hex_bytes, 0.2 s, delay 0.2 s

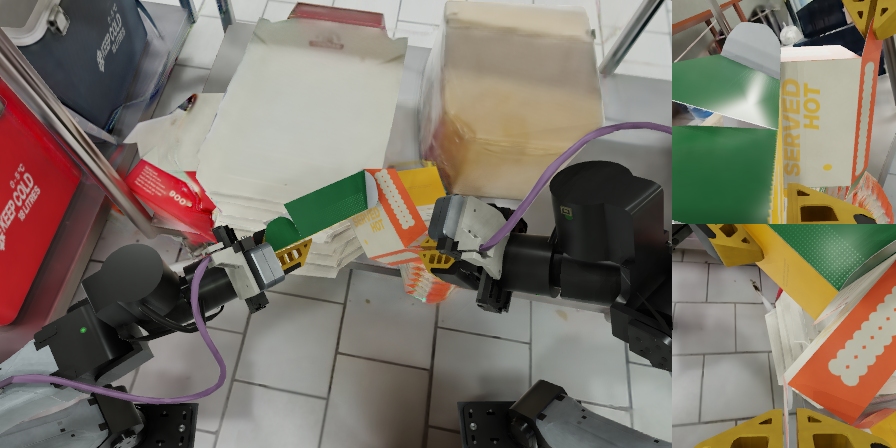R 101 481 196, -77 54 34, 29 -19 94, 1. L -43 506 221, 88 3 47, 43 38 -82, 2. Camera 875, 0 90 43, 100 0 0

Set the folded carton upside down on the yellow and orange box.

808805801800800800FFF80B8027FC800800800FFF
